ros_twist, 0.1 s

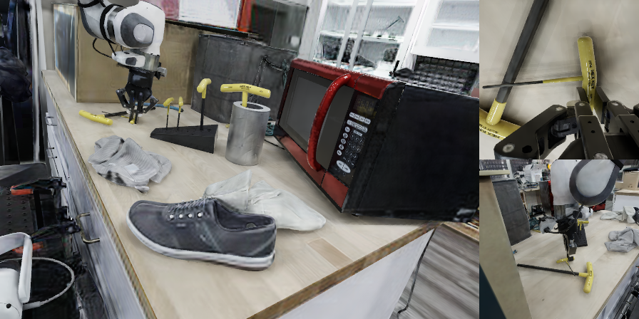R 453 276 15, -11 6 -99, 81 -57 -12, 14. Camera 141 -653 306, 60 71 -37, 79 -59 17

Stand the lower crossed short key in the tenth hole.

twist: {linear: {x: -0.003, y: 0.001, z: 0.096}, angular: {x: 0.00, y: 0.00, z: 0.00}}
gripper: {position: 0.000}
